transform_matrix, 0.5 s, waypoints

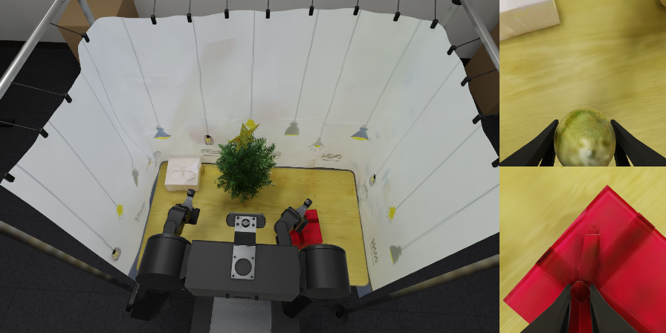R 328 -211 117, 32 -29 -90, -65 -76 1, 18. L 322 260 142, 41 -8 -91, -21 -98 -1, 49. Camera -162 -22 1380, 51 3 -86, 6 -100 0
right matrix: 0.686 -0.653 0.321 0.328 -0.587 -0.757 -0.285 -0.211 0.430 0.007 -0.903 0.117; gripper: 0.018
left matrix: 0.887 -0.209 0.411 0.322 -0.193 -0.978 -0.080 0.260 0.419 -0.008 -0.908 0.142; gripper: 0.049

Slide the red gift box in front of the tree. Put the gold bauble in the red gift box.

right matrix: 0.873 -0.266 0.408 0.304 -0.243 -0.964 -0.108 -0.142 0.422 -0.004 -0.906 0.117; gripper: 0.005
left matrix: 0.843 -0.368 0.393 0.288 -0.332 -0.930 -0.160 0.186 0.424 0.004 -0.906 0.168; gripper: 0.039
